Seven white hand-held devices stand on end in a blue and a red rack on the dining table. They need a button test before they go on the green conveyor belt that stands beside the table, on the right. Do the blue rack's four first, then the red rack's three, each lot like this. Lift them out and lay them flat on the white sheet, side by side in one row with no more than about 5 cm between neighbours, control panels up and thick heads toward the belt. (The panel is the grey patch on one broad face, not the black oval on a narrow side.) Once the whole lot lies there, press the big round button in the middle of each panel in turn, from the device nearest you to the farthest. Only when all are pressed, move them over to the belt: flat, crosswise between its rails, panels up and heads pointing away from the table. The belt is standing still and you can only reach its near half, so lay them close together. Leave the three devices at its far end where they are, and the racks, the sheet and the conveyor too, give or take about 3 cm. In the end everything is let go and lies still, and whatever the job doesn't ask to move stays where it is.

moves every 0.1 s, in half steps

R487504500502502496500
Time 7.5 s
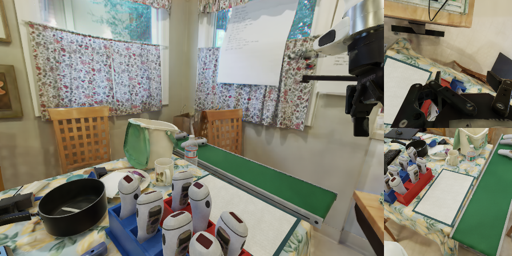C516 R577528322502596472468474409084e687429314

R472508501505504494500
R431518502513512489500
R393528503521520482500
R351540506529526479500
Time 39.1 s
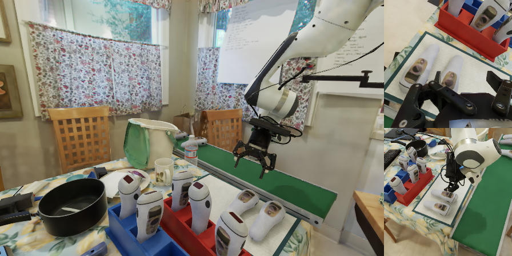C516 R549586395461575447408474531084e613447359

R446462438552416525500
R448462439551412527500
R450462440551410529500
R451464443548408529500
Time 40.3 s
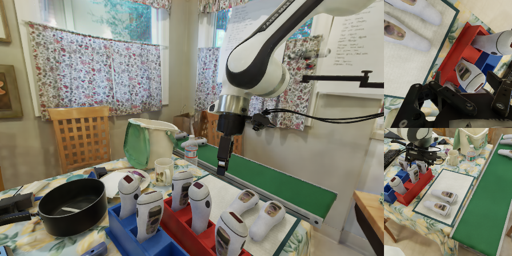C516 R523571367487596473478471407084e613437338

R441464449541398521500
R437464452539398520500
R436464451540396519500
R433464451541396517500
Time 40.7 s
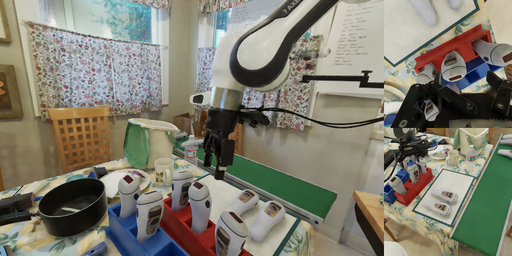C516 R514566359488599488529491405084e613436333

R432464453542396515500
R430464452543396513500
R430464452546396511500
R430464452548398507500
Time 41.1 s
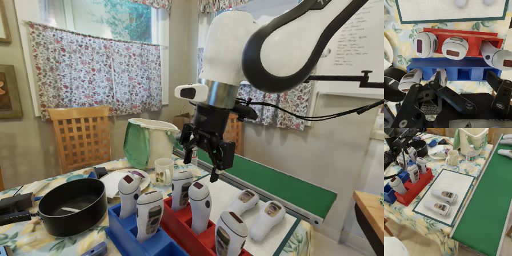C516 R505561351485599503572514432084e613436329

R428464451552398504500
R427464453553398503500
R431468459556400500500
R434472466559402499500
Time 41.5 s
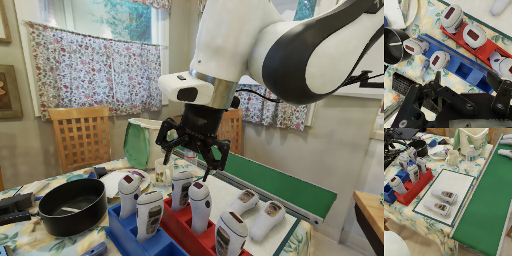C516 R496556342477595521594527480084e612436324

R440480476561406496500
R445484480562410494500
R449504494558422492500
R450520501557430491500
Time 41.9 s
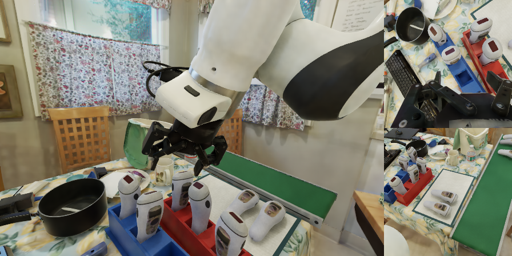C516 R491553337467587536593523529084e611437320

R451556515549442492500
R449584525543450491500
R449602532533464493500
R448610534525474495500
